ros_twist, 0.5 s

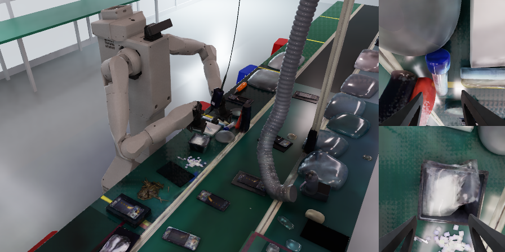R 339 68 133, -9 26 -96, 96 27 -1, 65. L 393 356 71, 17 34 -93, -98 18 -11, 48. Camera 1213 -1355 1318, -45 69 -56, 84 55 0

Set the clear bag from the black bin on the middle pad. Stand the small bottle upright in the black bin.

right_twist: {linear: {x: -0.003, y: 0.000, z: -0.033}, angular: {x: 0.00, y: 0.00, z: 0.00}}
right_gripper: {position: 0.066}
left_twist: {linear: {x: -0.001, y: 0.001, z: 0.001}, angular: {x: 0.00, y: 0.00, z: 0.00}}
left_gripper: {position: 0.048}
